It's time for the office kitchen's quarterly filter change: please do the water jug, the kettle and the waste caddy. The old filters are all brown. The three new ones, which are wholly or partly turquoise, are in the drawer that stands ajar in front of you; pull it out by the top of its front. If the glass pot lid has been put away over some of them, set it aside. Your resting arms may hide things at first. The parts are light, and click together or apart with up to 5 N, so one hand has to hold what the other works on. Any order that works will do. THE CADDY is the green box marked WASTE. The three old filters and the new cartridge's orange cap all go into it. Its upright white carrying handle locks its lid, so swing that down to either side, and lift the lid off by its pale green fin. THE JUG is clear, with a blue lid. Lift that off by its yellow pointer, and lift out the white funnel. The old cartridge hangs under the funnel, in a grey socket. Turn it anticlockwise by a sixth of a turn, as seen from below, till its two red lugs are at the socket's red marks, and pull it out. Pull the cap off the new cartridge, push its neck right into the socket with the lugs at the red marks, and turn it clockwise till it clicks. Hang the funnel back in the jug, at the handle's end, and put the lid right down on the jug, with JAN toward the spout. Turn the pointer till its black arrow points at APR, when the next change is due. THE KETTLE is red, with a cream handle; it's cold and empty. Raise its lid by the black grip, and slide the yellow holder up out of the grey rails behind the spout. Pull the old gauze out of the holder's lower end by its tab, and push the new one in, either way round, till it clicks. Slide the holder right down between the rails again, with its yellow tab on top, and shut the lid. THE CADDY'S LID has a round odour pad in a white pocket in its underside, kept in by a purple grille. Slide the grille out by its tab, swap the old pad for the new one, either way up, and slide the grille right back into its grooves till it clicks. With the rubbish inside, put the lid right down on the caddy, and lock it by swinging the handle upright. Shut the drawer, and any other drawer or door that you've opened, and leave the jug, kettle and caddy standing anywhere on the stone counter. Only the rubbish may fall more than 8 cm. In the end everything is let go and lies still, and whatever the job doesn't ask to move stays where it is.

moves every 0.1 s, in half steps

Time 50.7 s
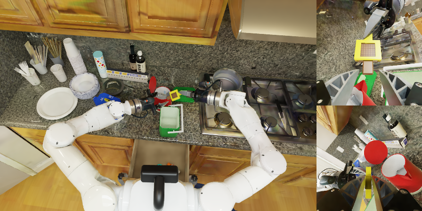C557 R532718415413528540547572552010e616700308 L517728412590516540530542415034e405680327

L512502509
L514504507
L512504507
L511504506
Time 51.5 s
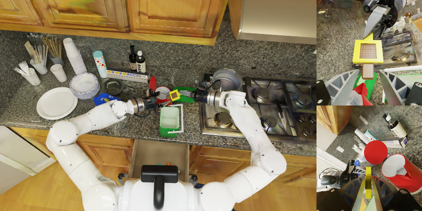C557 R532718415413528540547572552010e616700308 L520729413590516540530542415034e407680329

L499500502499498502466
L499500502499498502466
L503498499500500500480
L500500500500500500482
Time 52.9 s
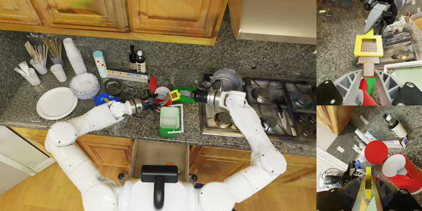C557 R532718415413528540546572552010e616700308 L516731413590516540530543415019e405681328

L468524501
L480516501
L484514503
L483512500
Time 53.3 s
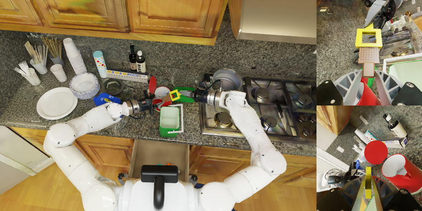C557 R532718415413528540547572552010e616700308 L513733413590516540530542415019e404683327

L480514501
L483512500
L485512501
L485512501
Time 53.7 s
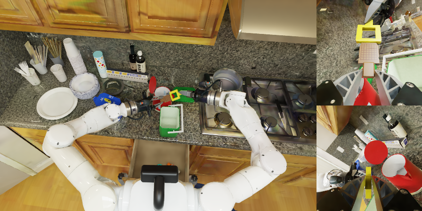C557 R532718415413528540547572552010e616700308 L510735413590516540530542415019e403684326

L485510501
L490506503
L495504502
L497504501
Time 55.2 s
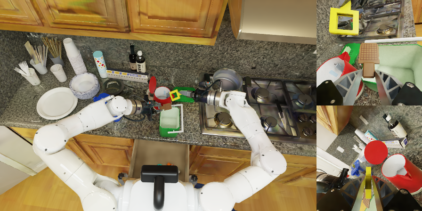C557 R532718415413528540547572552010e616700308 L510738400574559534520529406019e405666319

L536474454484500532490
L538478454484500532490
L529508468490502522490
L516530487498502512490
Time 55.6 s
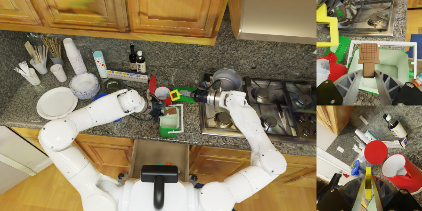C557 R532718415413528540547572552010e616700308 L515737392561574528515524404019e414657320

L503544492495500509490
L503528492496500505490
L501522498
L499524497
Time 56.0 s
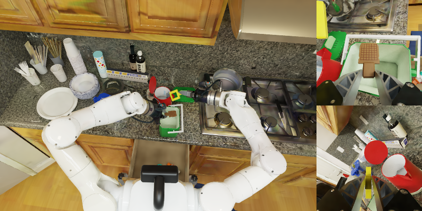C557 R532718415413528540547572552010e616700308 L516742392559576527515523404019e416657322

L500526496
L501520498
L501518498
L501518498
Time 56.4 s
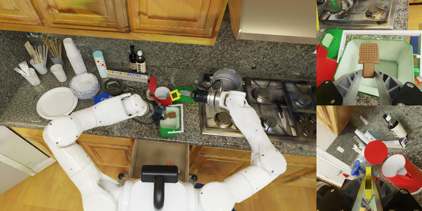C557 R532718415413528540547572552010e616700308 L516746392559576527515523404019e416659323

L500518496
L499516497
L501510498
L501504498
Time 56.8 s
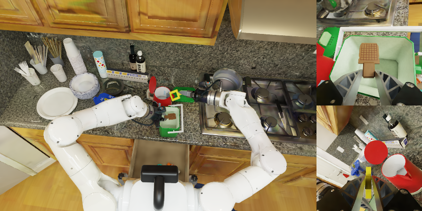C557 R532718415413528540547572552010e616700308 L516748392559576527515522404019e416659324

hold
hold
L501500498500500500516
L501500498500500500516
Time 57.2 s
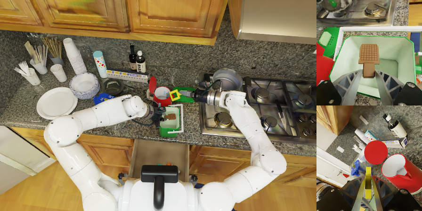C557 R532718415413528540547572552010e616700308 L516748391559576527515522404026e416659324

L500500500499500502513
hold
hold
hold
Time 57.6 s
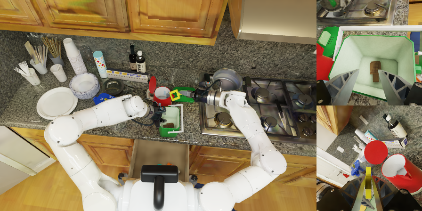C557 R532718415413528540547572552010e616700308 L516749391558577526514522404034e417659324

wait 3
L501472498
L501446498
L487428489500498506500
L468430476494496515500
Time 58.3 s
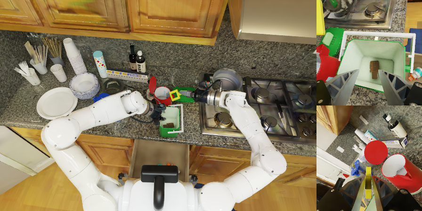C557 R532718415413528540547572552010e616700308 L513739389554580525515520403034e416655320

L463464463496498518500
L458500459496496516500
L451526448494496517500
L455534454494496517500
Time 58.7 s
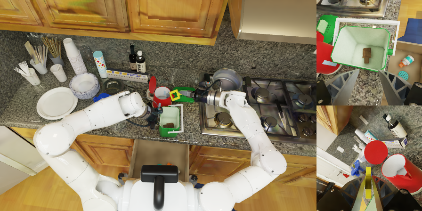C557 R532718415413528540547572552010e616700308 L504740380544587523515518403034e415650314

L461542456494496517500
L462546454494496517500
L467552456492496516500
L473556458492494516500
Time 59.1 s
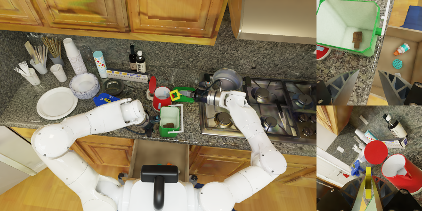C557 R532718415413528540547572552010e616700308 L497749372532593520517515403034e415649312

L475562459491494518500
L479566458491494518500
L482570461492494516500
L484570462492494516500e551488525
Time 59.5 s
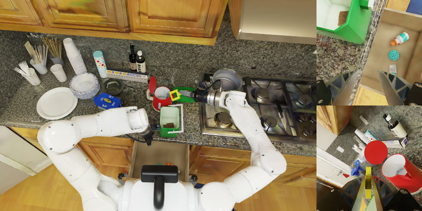C557 R532718415413528540547572552010e616700308 L494761364520596517520513403034e421649316

L486572463491496518500e561486527
L483570464491496518500
L486572463489496517500
L484572462490496516500
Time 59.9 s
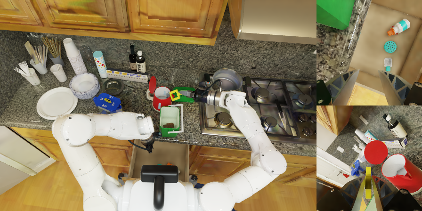C557 R532718415413528540547572552010e616700308 L491775358508599512522510403034e432648323

L486570463492498516500e562508534
L487570461492498516500e567510531
L484568462492498516500
L483568464491498514500
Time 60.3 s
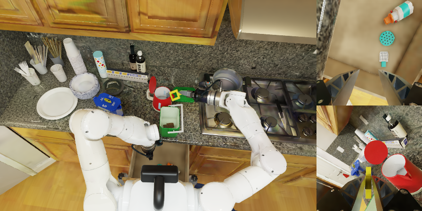C557 R532718415413528540547572552010e616700308 L489788351498600507524507403034e444652329

L484568462491498514500
L484570462491498514500
L486570463491500514500
L485570465491500514500
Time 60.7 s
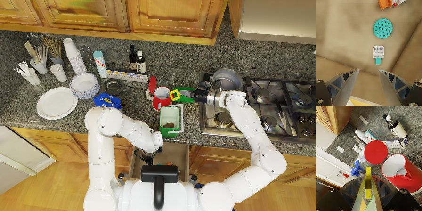C557 R532718415413528540547572552010e616700308 L486801344488599501524504403034e453660336

L484570469491498512500
L484564473494498511500
L487554478494500511500e541542517
L490544481495500509500
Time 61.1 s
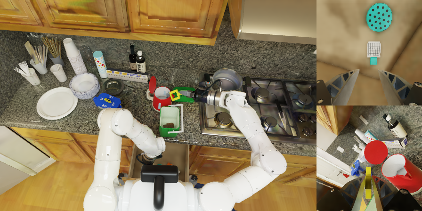C557 R532718415413528540547572552010e616700308 L483813340481598497525501403034e461668341

L495524492
L494520493
L492522497
L491524495497500501500
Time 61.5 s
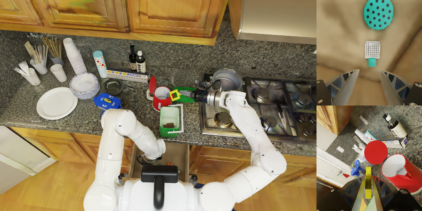C557 R532718415413528540547572552010e616700308 L483817339480598496525501403034e463672342

L494520498
L494518498
L494516498499500504500
L494516498
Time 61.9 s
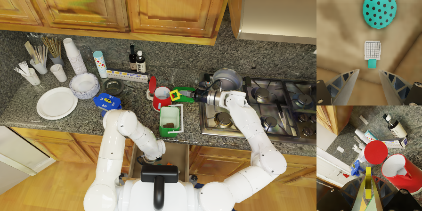C557 R532718415413528540547572552010e616700308 L482820338479598495525500403034e464675343

L495516496
L495510496
L496504499
hold
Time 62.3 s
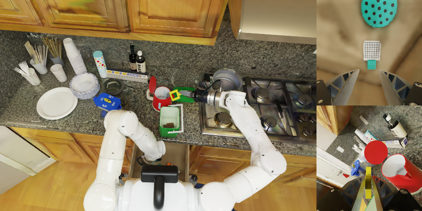C557 R532718415413528540547572552010e616700308 L481822338478597494525500403034e464677344

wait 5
Le473514509
Le450528516
L506502496e438538518
L505502498e435542514
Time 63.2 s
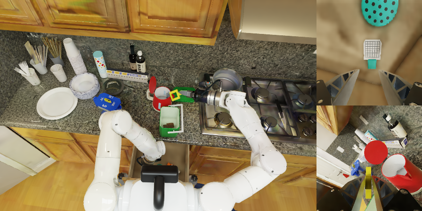C557 R532718415413528540547572552010e616700308 L481822338478597494525500403034e456681346

Le431550513
Le426556509
Le423562506
L496500505e423566501
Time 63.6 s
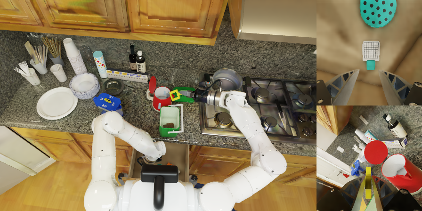C557 R532718415413528540547572552010e616700308 L482822337478597494525500403034e447689347

L496500505e439554499
L496498505
L495498509
L493498506
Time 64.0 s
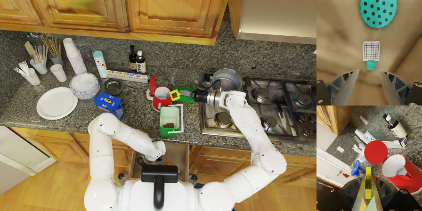C557 R532718415413528540547572552010e616700308 L482822338478597494525500403034e442693347

L496498505
L497498501
hold
hold
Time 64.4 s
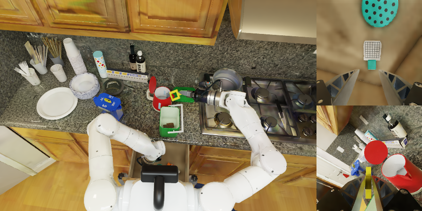C557 R532718415413528540547572552010e616700308 L481822338478597494525500403034e440695347

hold
hold
hold
L496508499494498498500
L491514497486496497500
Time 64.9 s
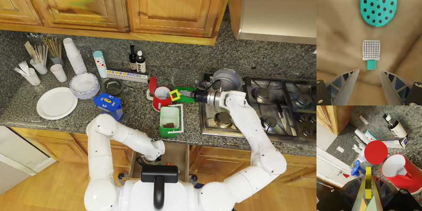C557 R532718415413528540547572552010e616700308 L481823337479597491525497403034e439696347

L486520497484492496500e496500499
L488522498487492495500e508490501
L484522503494498500500
L489522502
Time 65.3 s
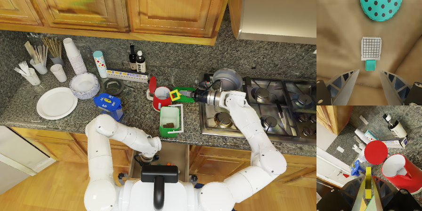C557 R532718415413528540547572552010e616700308 L479827337482597483528489405034e439696347

L495520496e530490505
L497512497e538476506
L492508505
L492512504
